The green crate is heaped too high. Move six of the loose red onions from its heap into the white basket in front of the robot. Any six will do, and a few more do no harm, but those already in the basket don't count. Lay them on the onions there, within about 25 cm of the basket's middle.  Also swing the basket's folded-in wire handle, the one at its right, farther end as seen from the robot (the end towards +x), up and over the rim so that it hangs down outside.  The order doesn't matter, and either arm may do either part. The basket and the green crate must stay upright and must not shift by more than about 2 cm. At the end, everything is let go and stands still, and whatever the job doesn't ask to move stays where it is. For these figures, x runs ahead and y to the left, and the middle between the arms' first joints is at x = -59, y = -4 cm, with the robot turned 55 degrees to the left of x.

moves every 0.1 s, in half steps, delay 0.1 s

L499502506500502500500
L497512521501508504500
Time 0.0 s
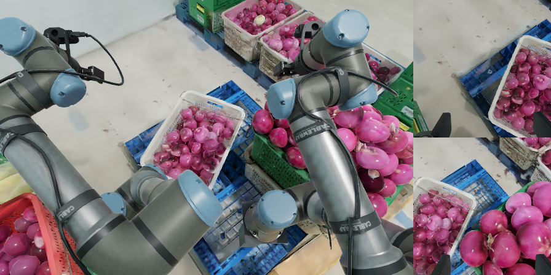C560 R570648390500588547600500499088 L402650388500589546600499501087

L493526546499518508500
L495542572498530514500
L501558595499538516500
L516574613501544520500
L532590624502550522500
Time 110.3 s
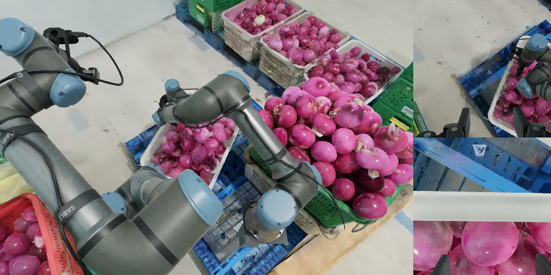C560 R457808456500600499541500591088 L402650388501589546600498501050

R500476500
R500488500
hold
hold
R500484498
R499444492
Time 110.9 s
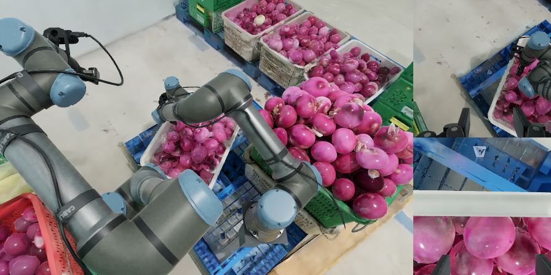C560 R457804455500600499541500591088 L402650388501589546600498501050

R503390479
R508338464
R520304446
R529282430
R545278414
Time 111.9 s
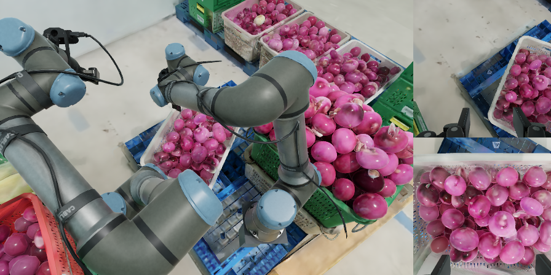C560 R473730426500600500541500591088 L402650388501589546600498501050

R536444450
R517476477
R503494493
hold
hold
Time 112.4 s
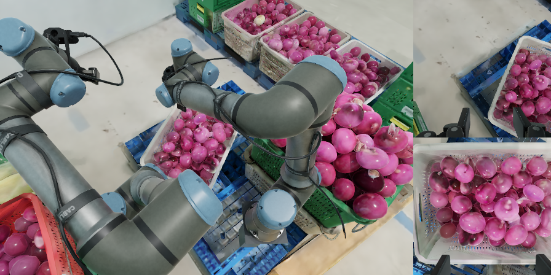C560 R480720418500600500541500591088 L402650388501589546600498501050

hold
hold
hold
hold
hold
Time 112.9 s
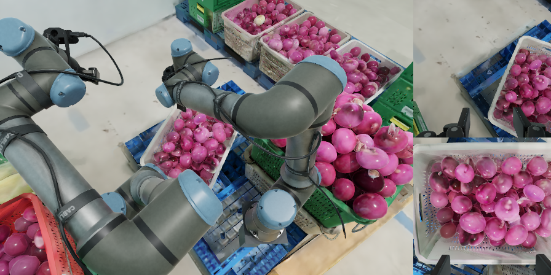C560 R480720418500600500541500591088 L402650388501589546600498501050

hold
hold
hold
hold
hold
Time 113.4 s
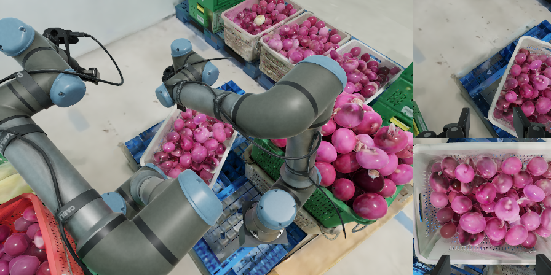C560 R480720417500600500541500591088 L402650388501589546600498501050

done
